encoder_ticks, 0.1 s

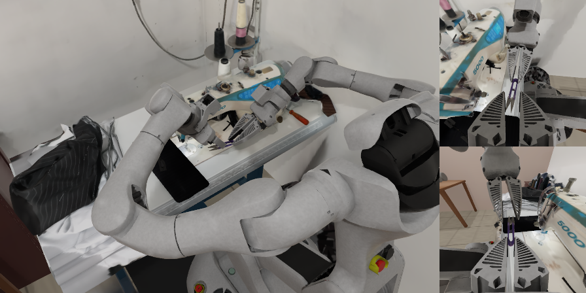R joints -42 -61 -35 -107 34 -24 60, 479 -49 129, 9 81 -58, 99 -10 0, 17. L joints 12 53 54 -122 -30 63 -56, 480 17 163, 10 -54 -83, -99 -12 -4, 39. Camera -185 477 1000, 56 -39 -73, -58 -81 -1
1574,1356,1644,827,2438,1771,2725,17,2189,2650,2663,663,1706,2768,1416,39

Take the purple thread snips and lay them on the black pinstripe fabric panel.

1563,1361,1646,760,2451,1693,2659,0,2180,2713,2637,647,1691,2744,1376,40
